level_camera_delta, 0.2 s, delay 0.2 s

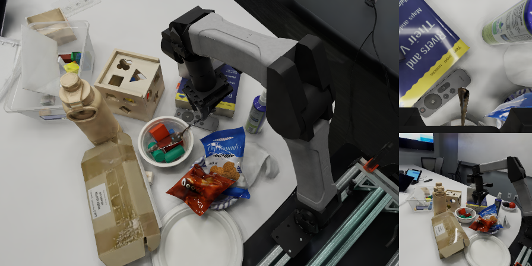R 1 594 359, 24 97 -3, 54 -16 -83, 40. Camera 701, 0 89 45, 100 0 0

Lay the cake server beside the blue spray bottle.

R499517500495502497499
